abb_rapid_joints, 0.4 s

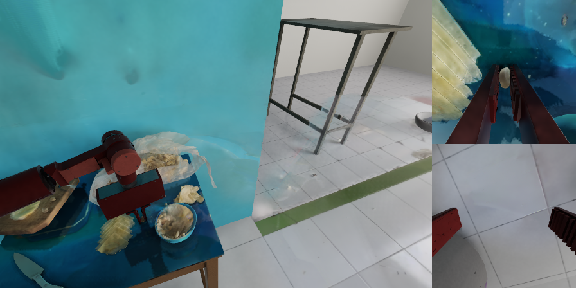R joints 117 -77 -88 -77 18 51 -7, 374 -380 -426, 23 3 -97, 1 -100 -3, 92. L joints -26 73 -13 -74 -72 94 -83, 716 234 13, 4 2 -100, 49 -87 0, 10. Base. Camera 322 0 567, 82 0 -57, 0 -100 -1
T_ROB_R: MoveAbsJ [117.1,-77.4,-88.1,-76.6,17.9,51.3,-7.4], vmax, fine, tool0;
T_ROB_R: g_MoveTo 92.0;
T_ROB_L: MoveAbsJ [-25.9,72.8,-13.1,-73.6,-72.0,94.0,-83.2], vmax, fine, tool0;
T_ROB_L: g_MoveTo 9.6;
Set_base [0.0,0.0,0.0];

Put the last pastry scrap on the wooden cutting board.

T_ROB_L: MoveAbsJ [-26.1,72.8,-13.2,-73.6,-72.0,94.3,-83.2], vmax, fine, tool0;
T_ROB_L: g_MoveTo 5.7;
